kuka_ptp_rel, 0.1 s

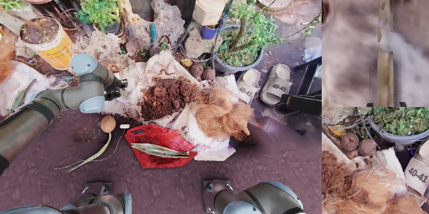R joints -72 -52 -112 -77 81 17, 370 -366 434, 50 0 -86, -2 -100 -1, 88. L joints -83 -107 -115 -42 83 173, 558 199 60, 12 -11 -99, -21 97 -13, 27. Camera 273 -17 735, 25 -1 -97, -2 -100 0

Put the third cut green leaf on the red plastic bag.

L: PTP_REL {A1 -0.06, A2 -0.38, A3 -0.02, A4 0.35, A5 0.07, A6 -0.05}
L: GRIP(26.7)
